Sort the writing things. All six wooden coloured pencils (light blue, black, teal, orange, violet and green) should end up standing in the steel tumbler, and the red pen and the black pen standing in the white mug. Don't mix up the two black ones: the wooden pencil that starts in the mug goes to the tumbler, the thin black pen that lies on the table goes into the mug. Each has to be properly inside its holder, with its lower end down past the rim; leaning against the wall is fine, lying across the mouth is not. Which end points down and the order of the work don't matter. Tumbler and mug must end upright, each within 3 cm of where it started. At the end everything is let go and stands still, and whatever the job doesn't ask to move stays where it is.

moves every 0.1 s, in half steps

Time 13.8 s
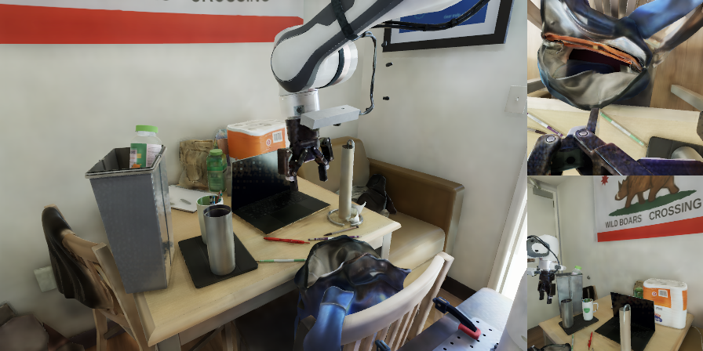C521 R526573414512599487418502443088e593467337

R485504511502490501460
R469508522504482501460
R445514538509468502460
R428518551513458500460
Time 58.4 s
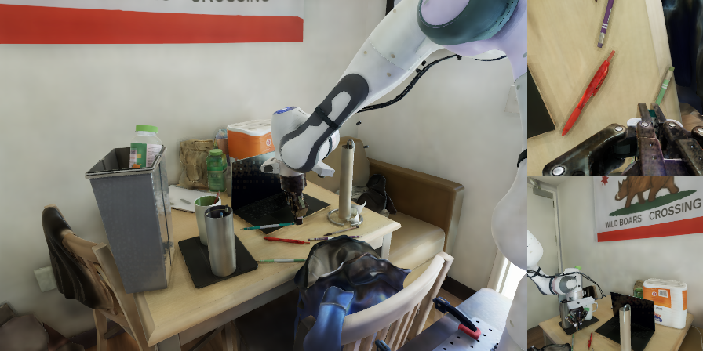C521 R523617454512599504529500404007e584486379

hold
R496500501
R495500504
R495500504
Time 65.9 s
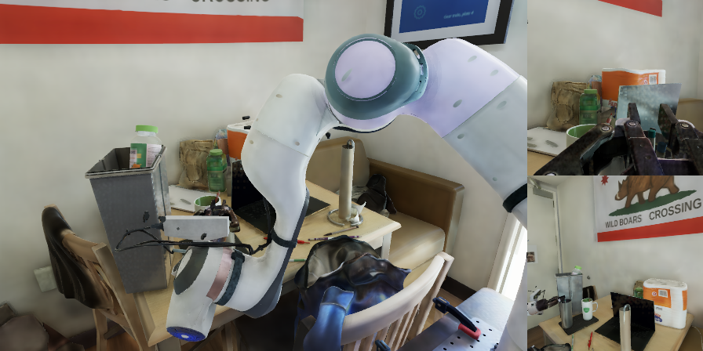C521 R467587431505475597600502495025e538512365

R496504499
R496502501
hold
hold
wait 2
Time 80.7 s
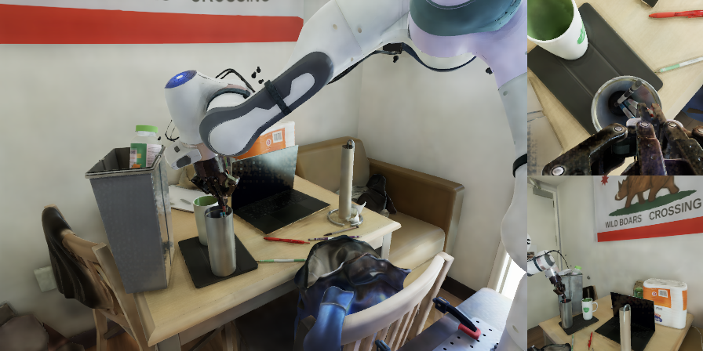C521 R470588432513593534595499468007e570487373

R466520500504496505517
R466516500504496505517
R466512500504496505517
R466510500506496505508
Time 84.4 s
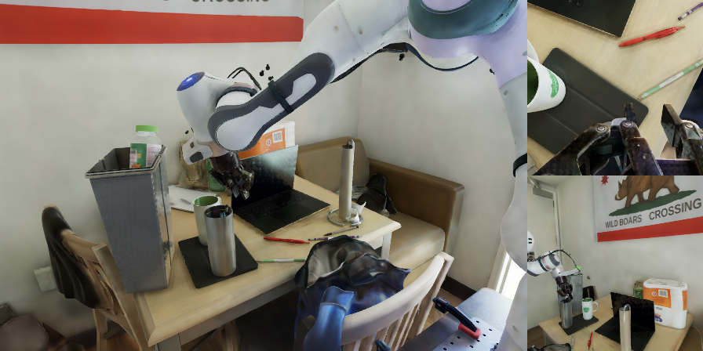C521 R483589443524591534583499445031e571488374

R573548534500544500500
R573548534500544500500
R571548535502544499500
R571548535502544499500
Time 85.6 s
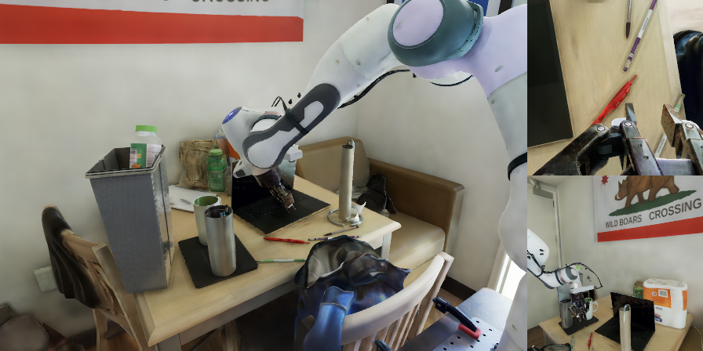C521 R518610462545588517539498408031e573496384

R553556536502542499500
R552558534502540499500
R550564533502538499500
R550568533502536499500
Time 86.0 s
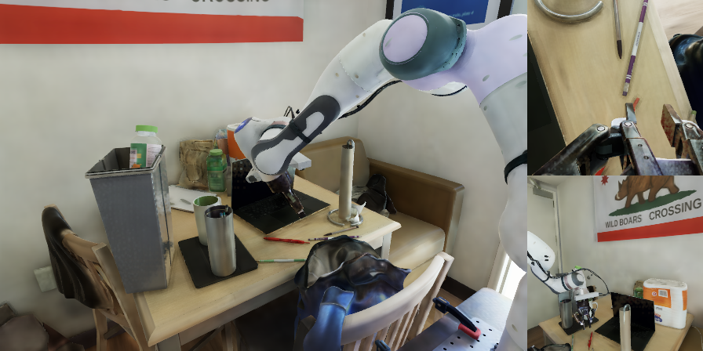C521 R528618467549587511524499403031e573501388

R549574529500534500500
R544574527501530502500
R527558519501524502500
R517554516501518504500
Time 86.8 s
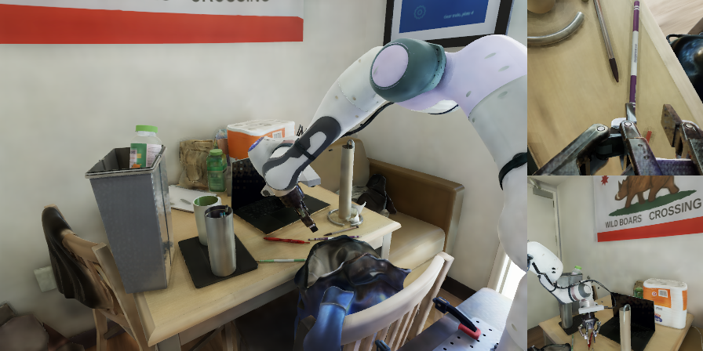C521 R539632470552585503509498400031e573510395

R498532515504508505500
R496530514504506505500
R496530514504506507500
R496530514504506507500
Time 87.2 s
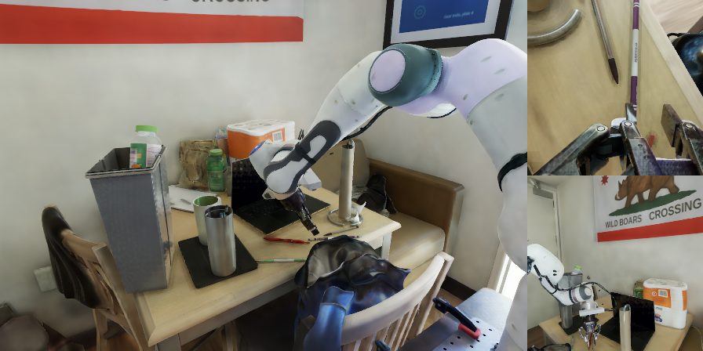C521 R539635470552585502507497400031e573512396

R498530513504506507500
R498528513506506505500
R496524514506504505500
R494518514506504505500
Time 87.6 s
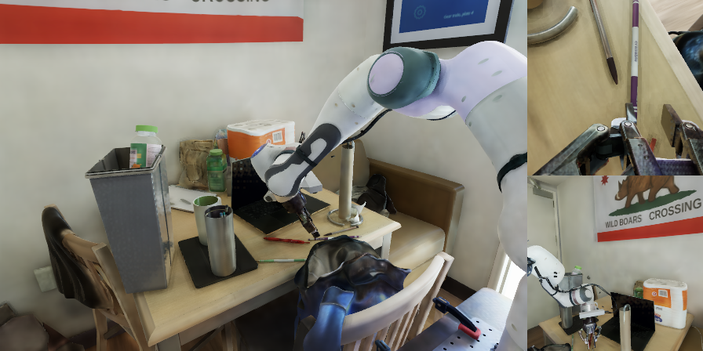C521 R540638470552585501507497400031e573513396

R492514515506504505500
R492512515506504505500
R492510515506504505500
R492510515506504505500
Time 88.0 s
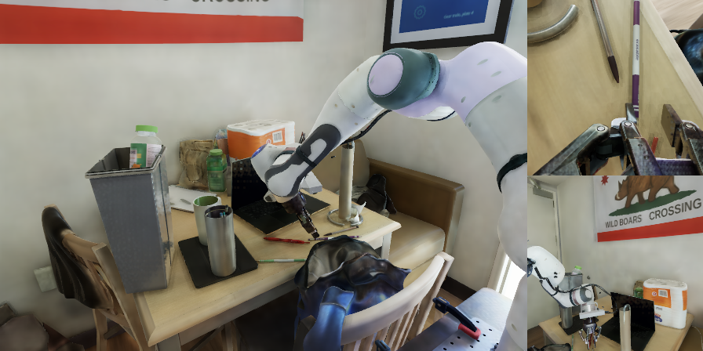C521 R540638470551586501506498400031e573514396

R493510512506502505500
R497508509
R499506504
hold
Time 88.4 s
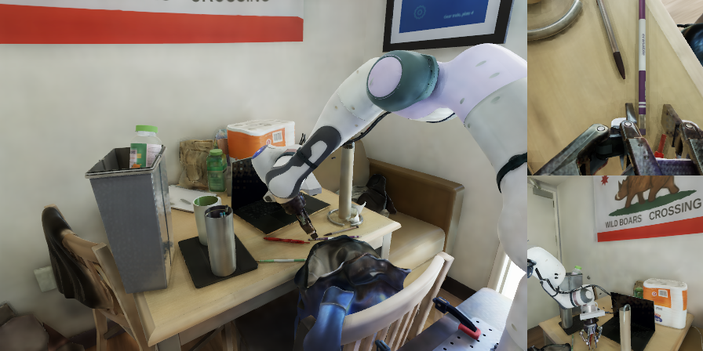C521 R539640472550587503505500400031e573515397

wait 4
R501502502
R501508504
R502510506
R502516506
R502520508
R502516506
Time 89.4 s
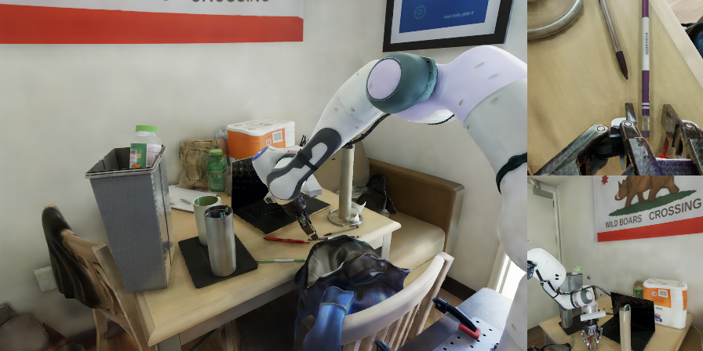C521 R539641472550587503505500400031e573516397

R502516506
R502516506
R502516506
R501518504
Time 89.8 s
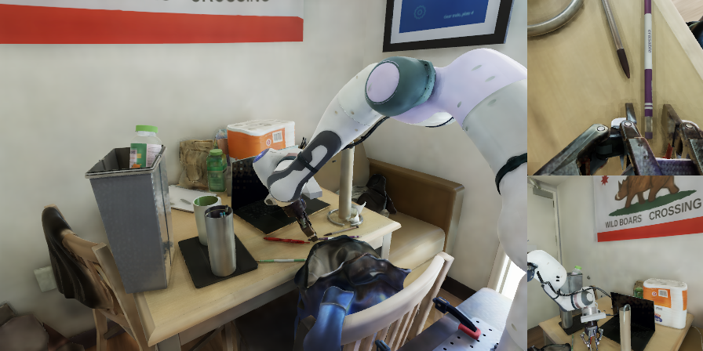C521 R540643473550587503505500400031e573517398

R501518504
R499518502
R499518502
R501524502
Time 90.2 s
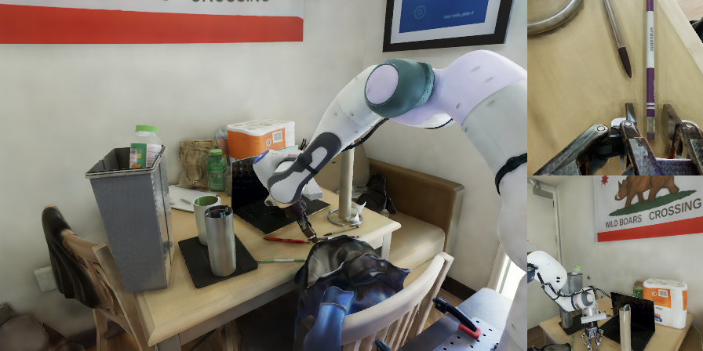C521 R540644473550587503505500400031e573518398

R500500500
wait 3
R500500500500500500470
R500498500500500500470
R500498500500500500472
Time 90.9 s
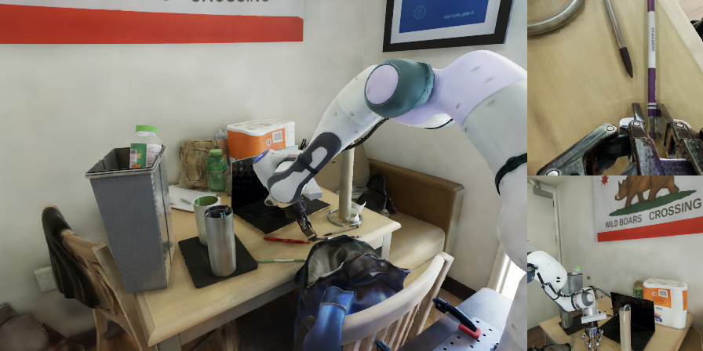C521 R540644473550587503505500400013e573518398

R499498498500500500482
R501486498500500500492
R501472498500500500493
R501440498500500500493
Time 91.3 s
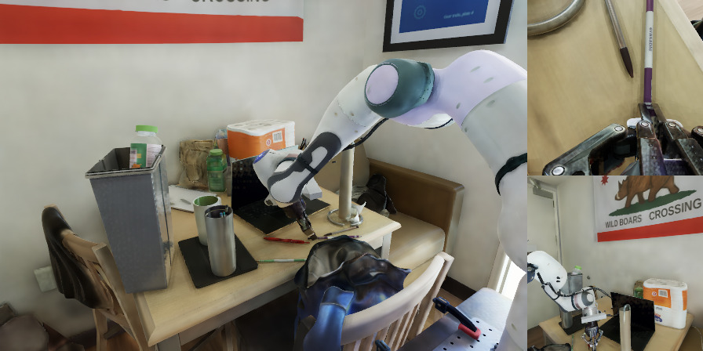C521 R540643474550587503505501400007e573517398

R501408498500500500493
R502378493
R505358482
R509364474493500498493
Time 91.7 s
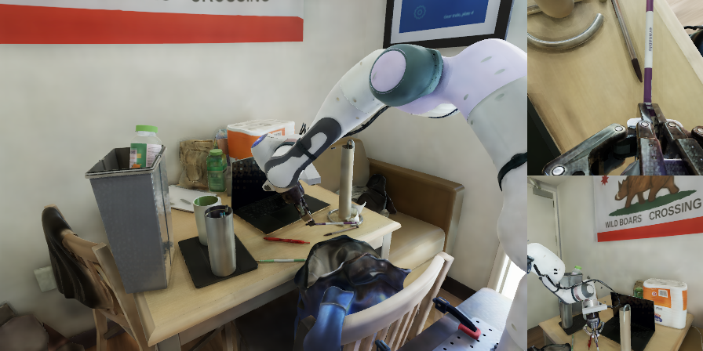C521 R538629477549587506505504400007e574511395

R514378471491500498493
R517418468491500497494
R517454468491498497493
R515480468491498498493
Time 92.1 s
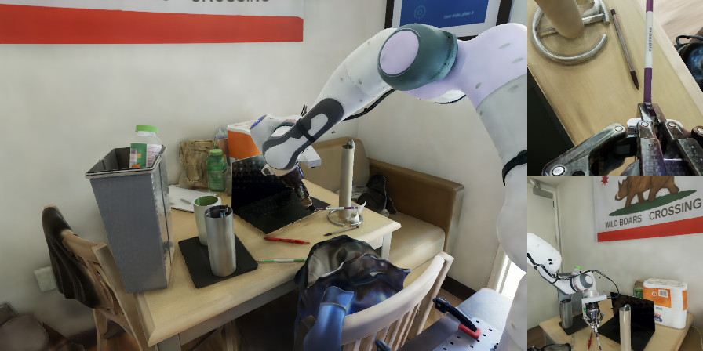C521 R538618477549587506505504400007e575505392

R514492469491500498493
R513492473491500498493
R511490476491500498493
R511486480494500500494
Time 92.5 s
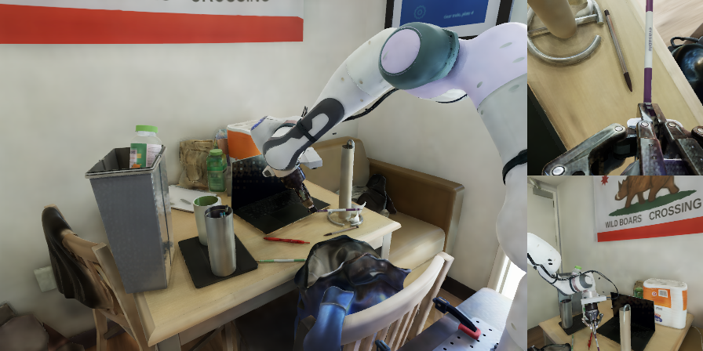C521 R539618475550587504505502400007e576504392

R506486486
R503490491
R503494495
hold
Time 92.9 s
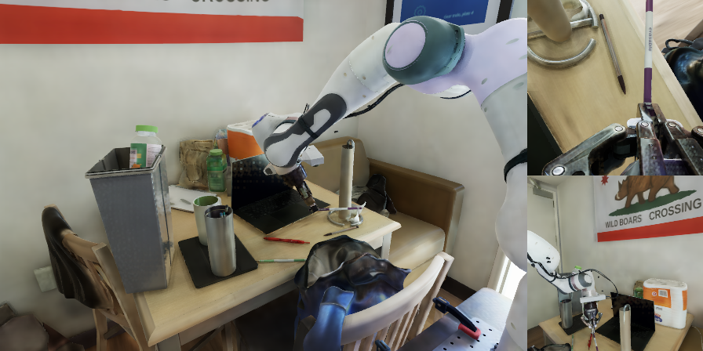C521 R540616473549587503505500400007e577502391

hold
R499504502
R499504502
R499504504
R499504504
R499504504
R497504505
R497504503
R497504503
R497504503
R497504503
R497504503
R497504503
R497502505
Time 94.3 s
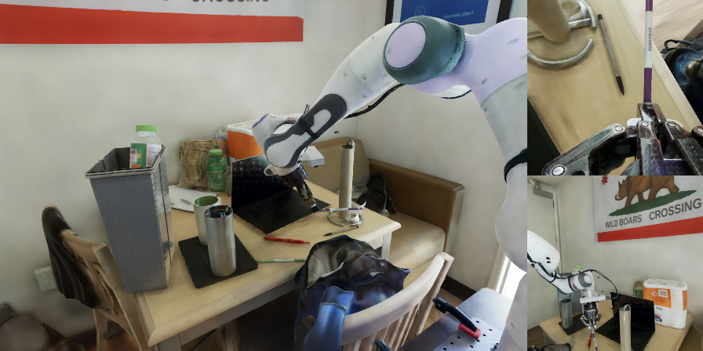C521 R540617473550587503505500400007e577502391

R497500505
R497500505
R497500505
hold
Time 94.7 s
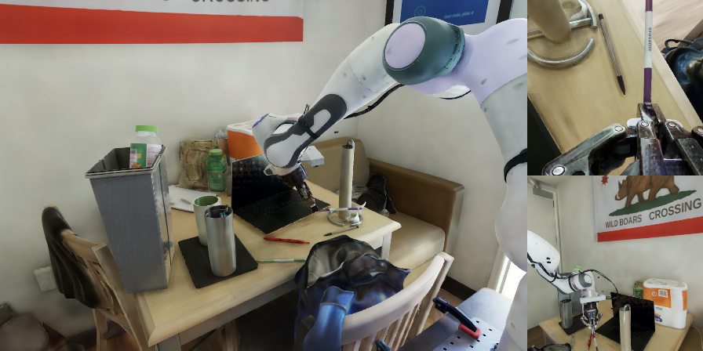C521 R540617473549587503505500400007e577502391

hold
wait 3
R488486493497496503494
R475472487496494507494
R452442473491490517494
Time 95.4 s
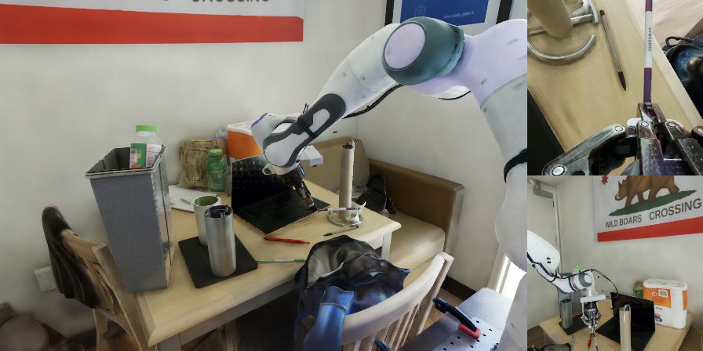C521 R537616473548588503506500400007e577502391

R435414459487486527494
R424386450485482534494
R424372443484480536494
R427368438482478539494
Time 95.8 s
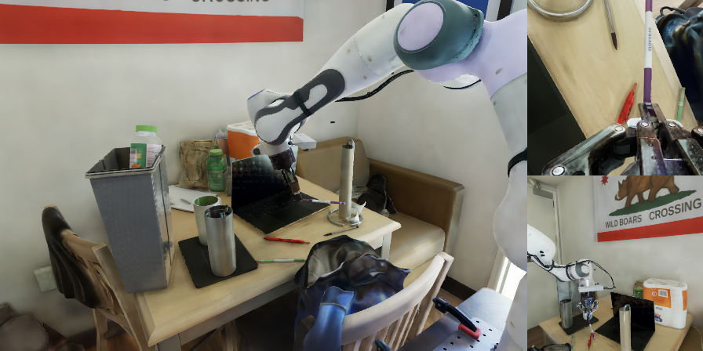C521 R523602468532595499514494401007e579496387

R429374432482478537494
R431378431482478537494
R431382429483478534494
R432386428482476537494
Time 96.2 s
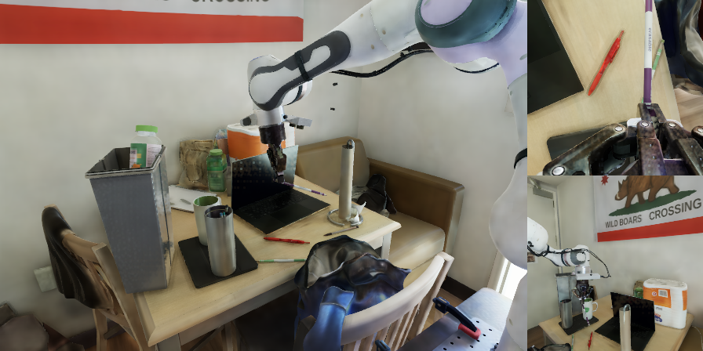C521 R508583460512599493525490404007e583489381

R432390428480476537494
R436398434479474540494
R440404439479474540494
R443414444479474540494
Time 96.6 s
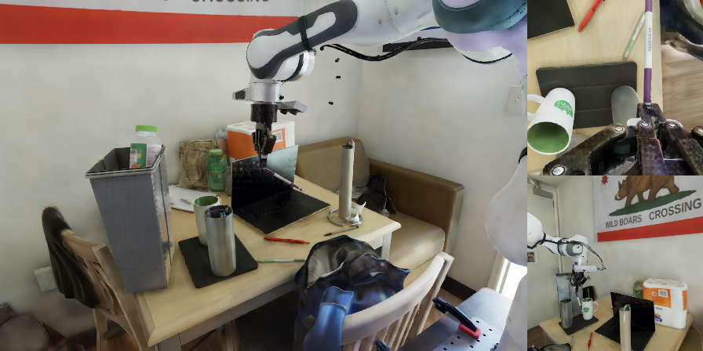C521 R495568452491598484539488409007e586485378

R446420447479474540494
R449428449479474540494
R450434450477474542494e516496499
R450442452477474542494e515502508
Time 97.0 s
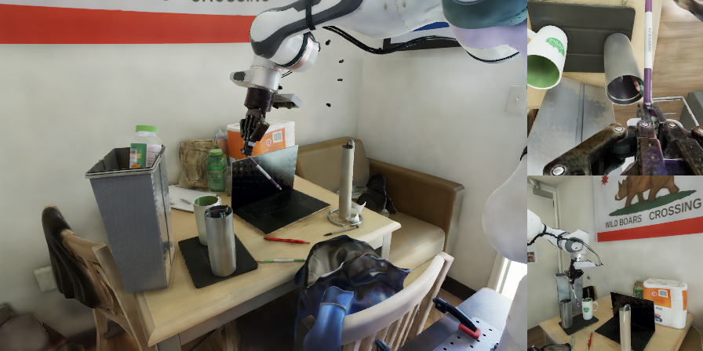C521 R485558445472592472551490415007e588485378

R451448454477472542494
R453452456477472542494
R454456458476472545494
R455460461477472547494
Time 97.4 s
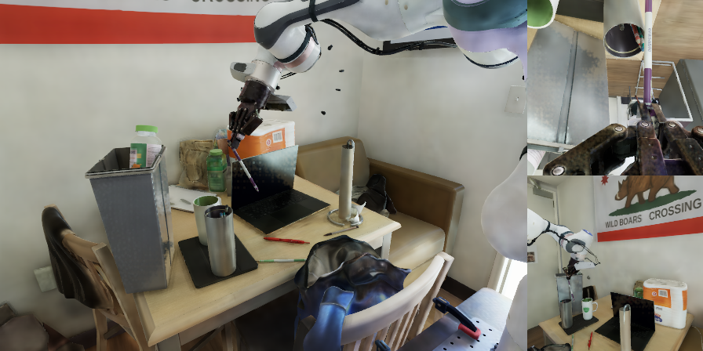C521 R477551440457581460563495423007e590487381

R455462463477472547494
R455470463477472547494
R455476463477472547494
R460502466477474542494
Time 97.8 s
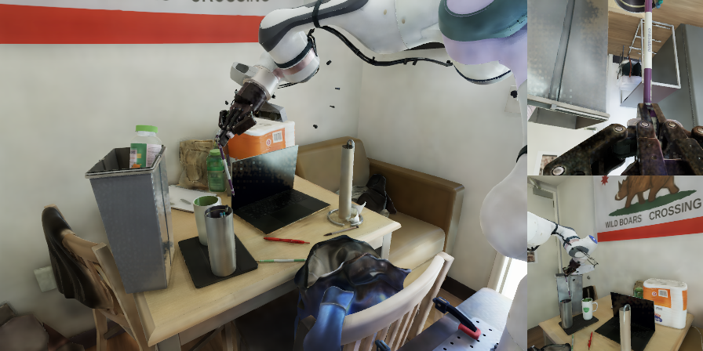C521 R470548435446565447572502431007e591493387

R465526469480478537494
R480548477485484527494
R489562485491490517494
R493572492495494510494
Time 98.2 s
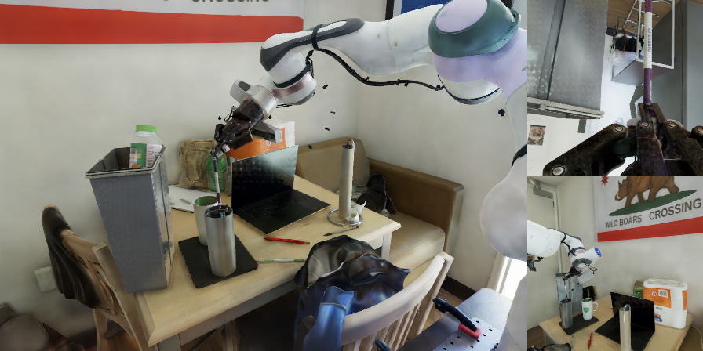C521 R467556433443554438576506436007e592500394

R496578493500496506494
R498586492
R498594494
R498598494506498498494
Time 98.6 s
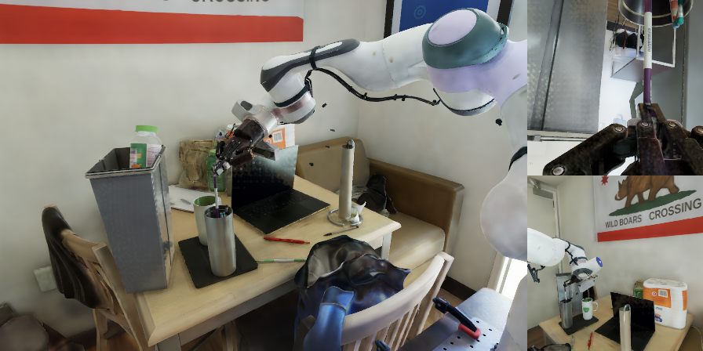C521 R466568433442551436576507436007e592506397

R498596494506498498494
R500572494506498498494
R501562496508498498494
R501552498508498498494
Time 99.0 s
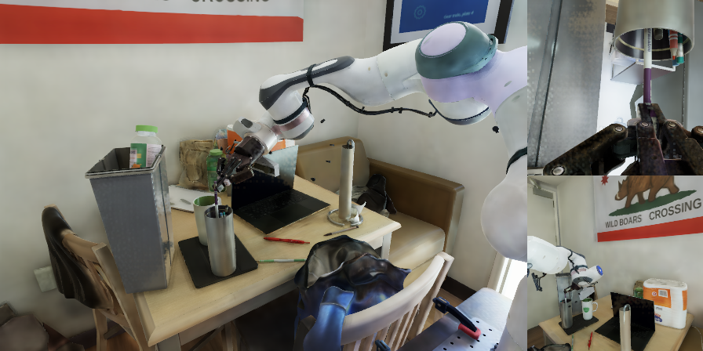C521 R466579433442550436576506436007e592510400

R503548497508498498494
R503544495508498498494
R503538495508498498494
R503532495508496498494
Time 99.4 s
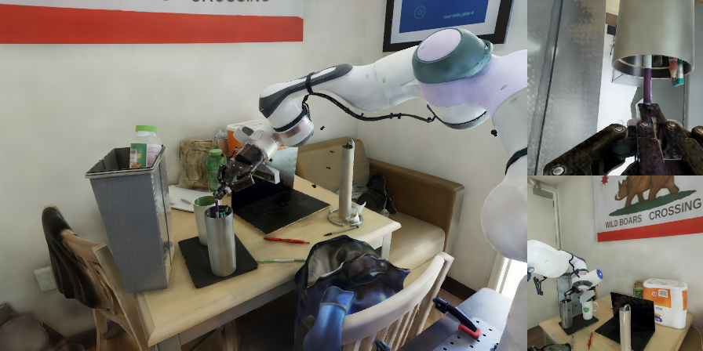C521 R466585433441550436576507435007e591512401

R503530495508496498494
R503528495508496498494
R501528498508498498494
R501526498508498498494
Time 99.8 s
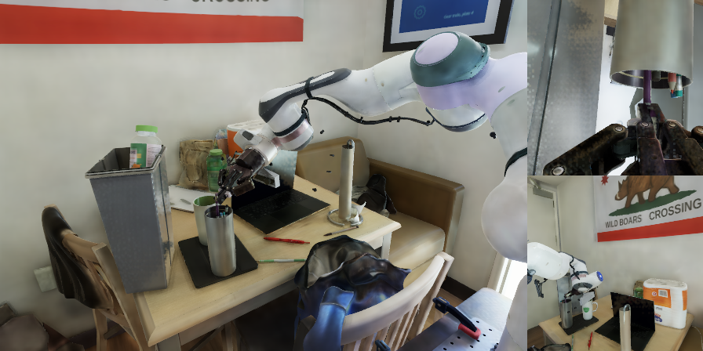C521 R466588433441550436576507436007e591514401

R501522498508498498518
R503516497508496498518
R503512497509496495517
R503510497509496495515
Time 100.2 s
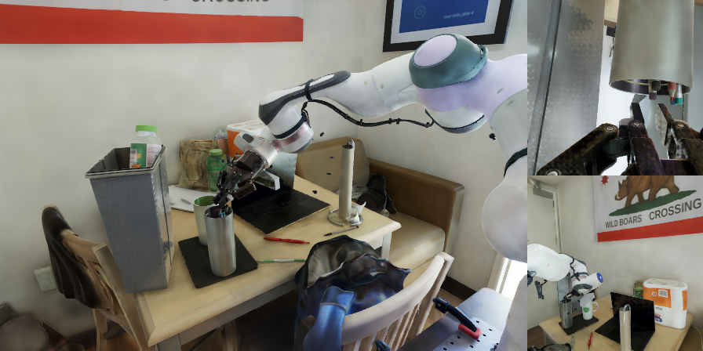C521 R466589433442550436576507436022e591515402

R501508498508498498505
R501506498508498498500
R503504497508498498500
R505504496505498496500
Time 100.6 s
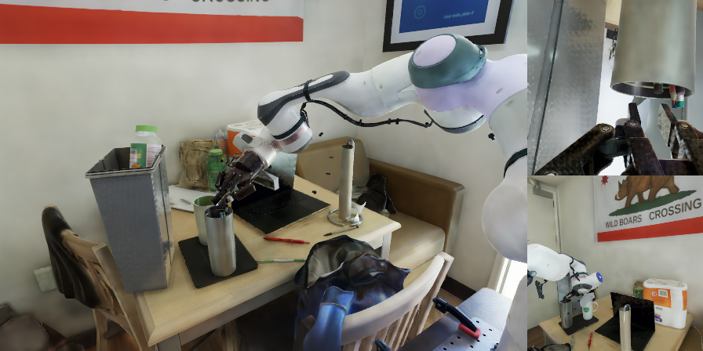C521 R465590433442551437577508436024e591514402

R505502496
R506500498
R506498498
R506498498
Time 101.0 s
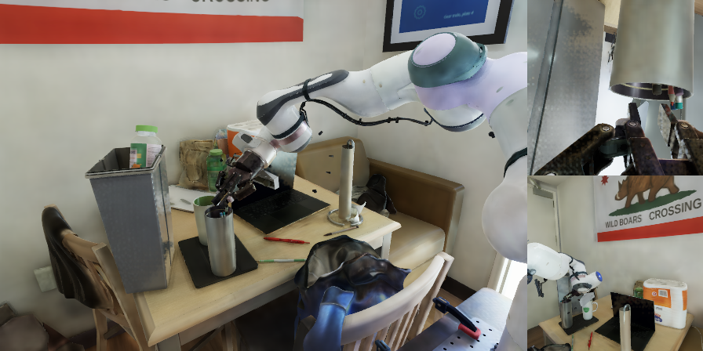C521 R466590433443553437577508437024e590514401

R503498497
hold
hold
hold
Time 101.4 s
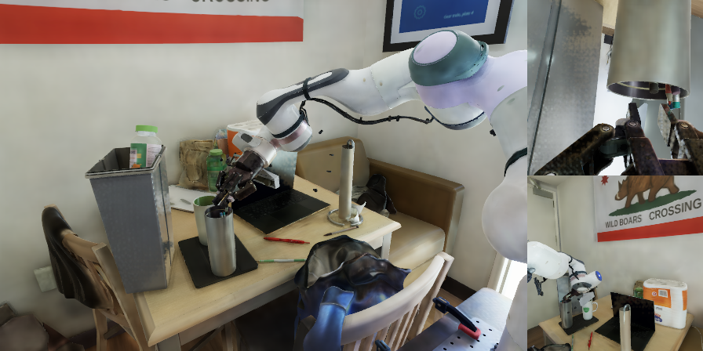C521 R466590432444554437577508437024e590512401

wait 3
R501474502
R501448502
R522444510502508493500
R543446516504514484500
R562480519505518475500
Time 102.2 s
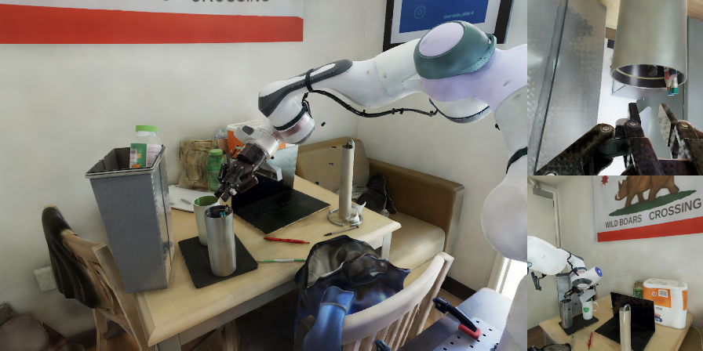C521 R469585435443557441575507435024e592508399

R570514518508522470500
R567544515510526466506
R564562512513530461506
R557564508514530456505
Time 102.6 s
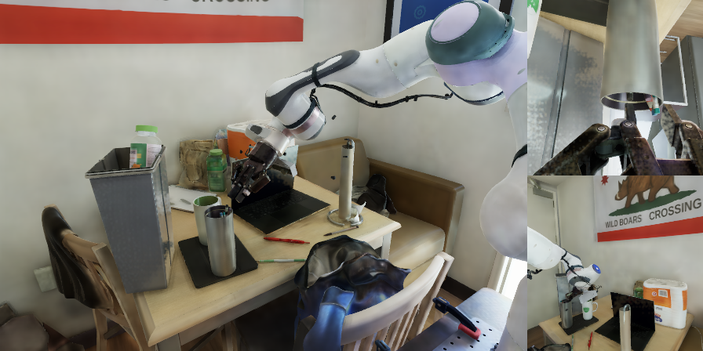C521 R478590439445568451567500425030e594500394

R552560505515530454500
R543554504517530453500
R535550504517532453500
R528548502519532452500
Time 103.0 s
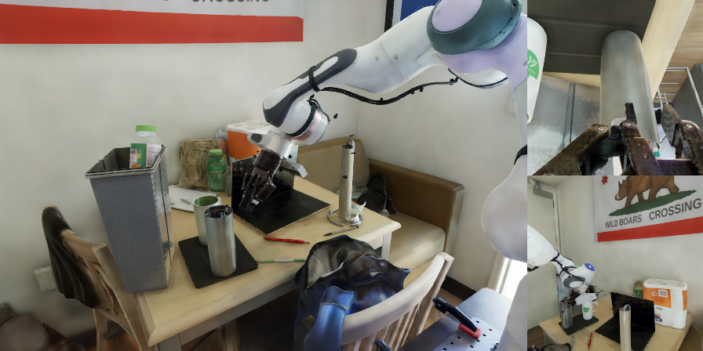C521 R484599442455582465553493416030e591494388

R525546501517532453500
R523544499517532453500
R520544498518532455500
R516546499518532455500
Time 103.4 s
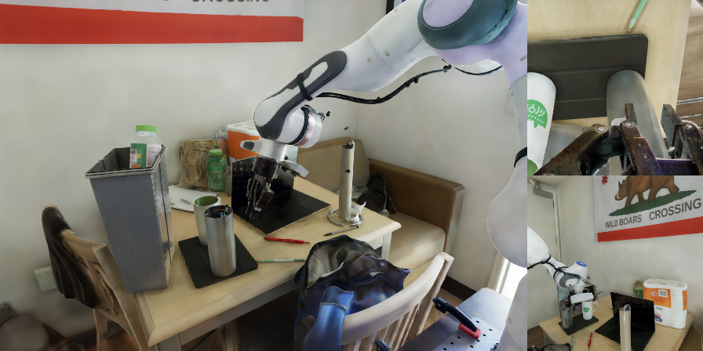C521 R488605443470593478537490408030e584490383

R516550497516532456500
R514556498516532457500
R514562498516532457500
R512574498516532457500
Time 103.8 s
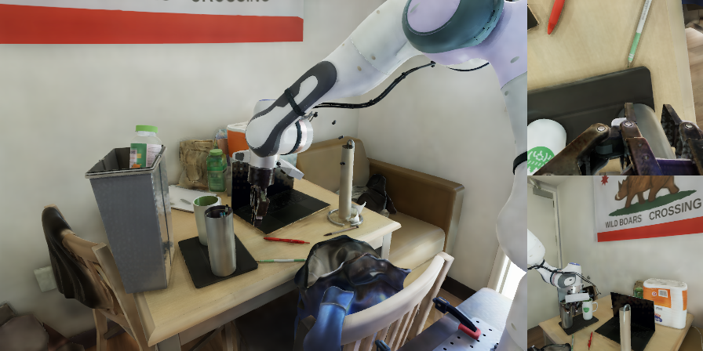C521 R492612444489599490520493402030e576490380

R511582501516532457500
R508596500514530462500
R504604501509526466500
R501588502505518475500
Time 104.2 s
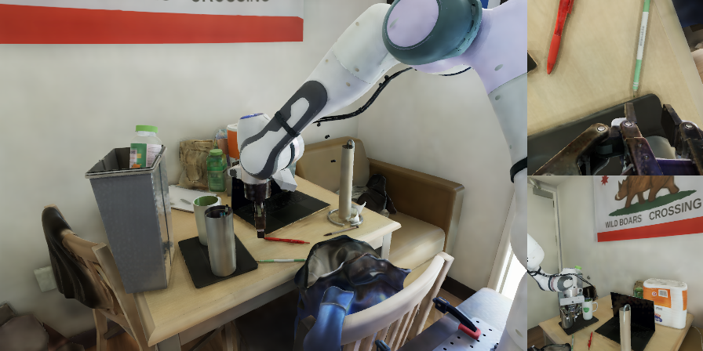C521 R494622444504600499505499400030e568493379

R499584502502512480500
R497574503499510484500
R496570501500508485500
R496564499500506487500
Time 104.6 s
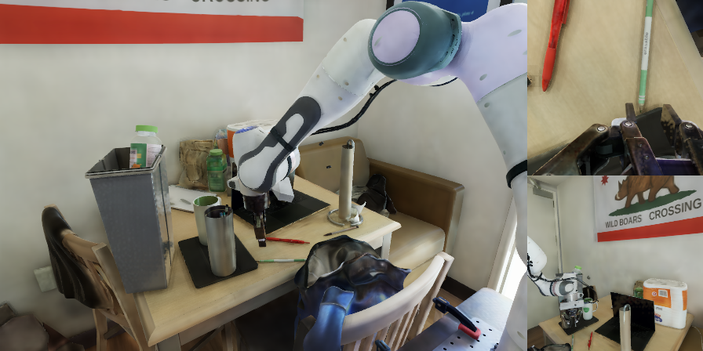C521 R496630445509600500501500400030e565497381

R494556495498504488500
R492550494499502490500
R490546495500502492500
R492546494498502492500
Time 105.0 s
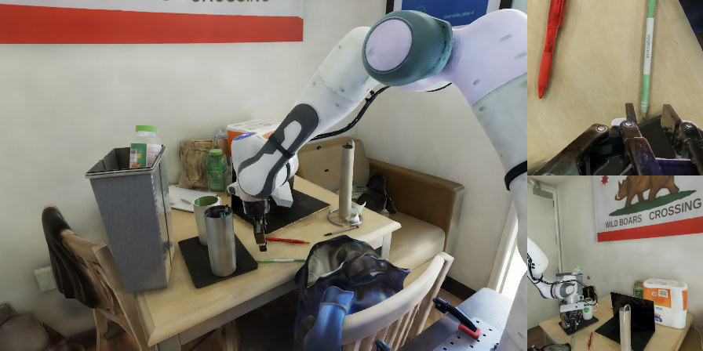C521 R496633445511599500500500400030e563500382

R492548494498502492500
R492550494498502494500
R492548494500500494500
R490542495
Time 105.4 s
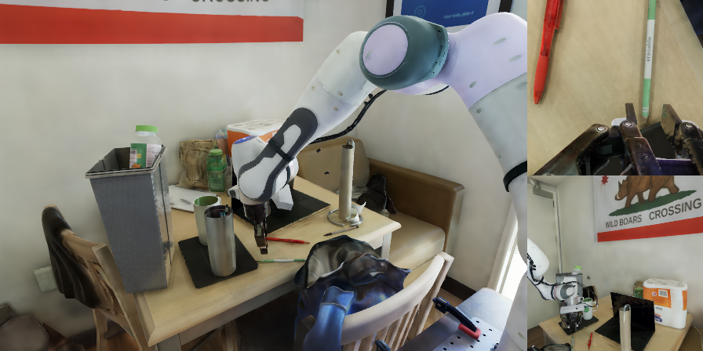C521 R497636445512599500499500400030e563501382

R488536493
R486532494
R486532494
R486532496
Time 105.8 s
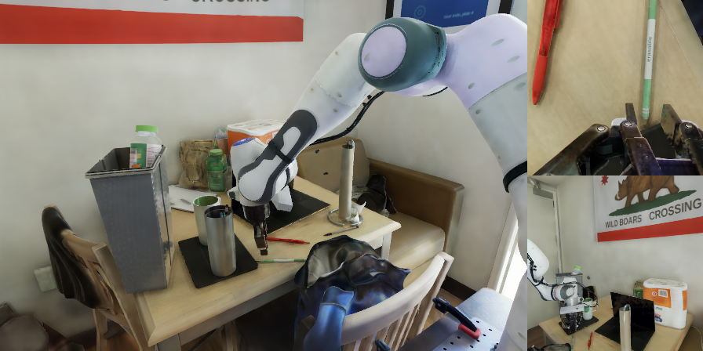C521 R496637445513599500500500400030e562502383

R488530495
R491522497
R496510499
hold
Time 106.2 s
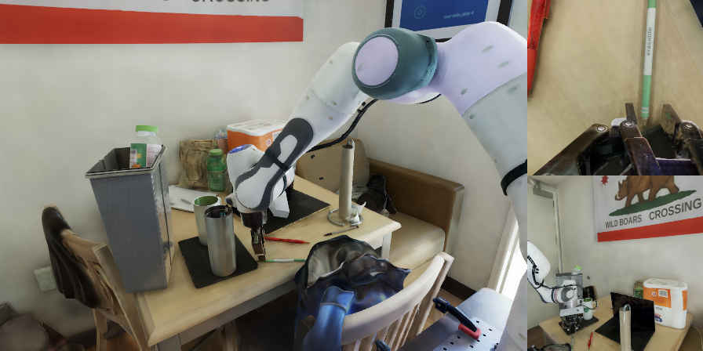C521 R495641444514599500499500400030e560505384

R501494502
R502492499
R506494498
R507496496
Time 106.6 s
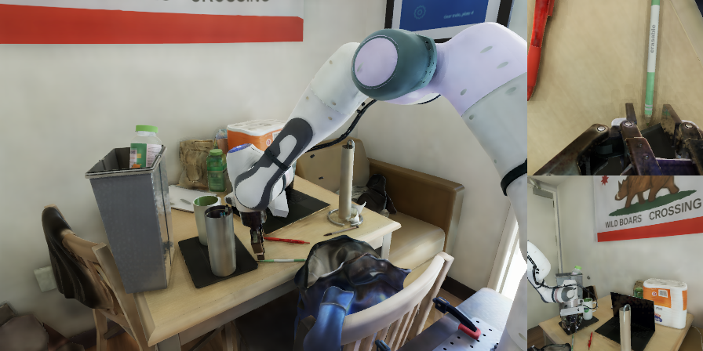C521 R494641445513599501499501400030e560505384

R507496496
R507496496
R507496496
R507496496
R505496496
R503496497
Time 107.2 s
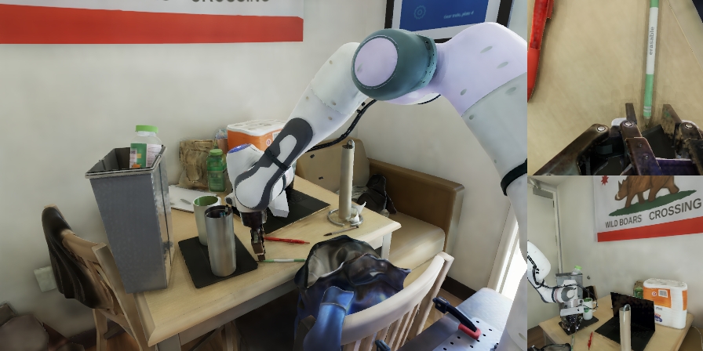C521 R495641444514599500499500400030e560505384

R503496497
R503496497
R503496497
R503498497
hold
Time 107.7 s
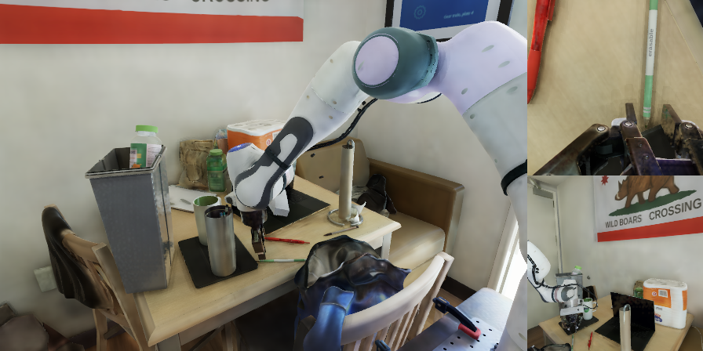C521 R495640444514599500499501400030e560505384

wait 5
R494506502
R495512504
R495514504
R493520506
R492526507
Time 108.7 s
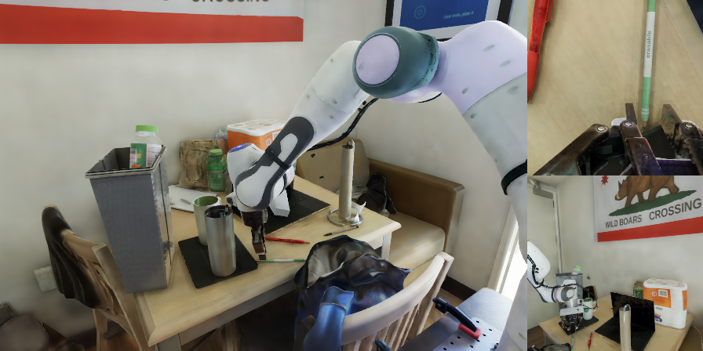C521 R495640444514599500499500400030e560505384

R492526507
R492528509
R490530509
R489532512
